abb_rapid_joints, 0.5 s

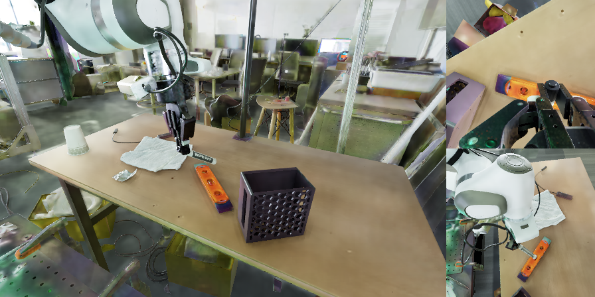R joints -13 -9 9 -147 -10 138 30, 436 -55 158, -2 -15 -99, 43 89 -14, 17. Camera 65 -371 401, 78 43 -45, 50 -87 2
MoveAbsJ [-13.2,-8.9,9.4,-147.0,-10.5,138.2,29.5], vmax, fine, tool0;
g_MoveTo 16.5;

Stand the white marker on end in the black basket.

MoveAbsJ [-9.2,6.9,3.7,-112.6,-23.3,90.3,-30.7], vmax, fine, tool0;
g_MoveTo 0.5;
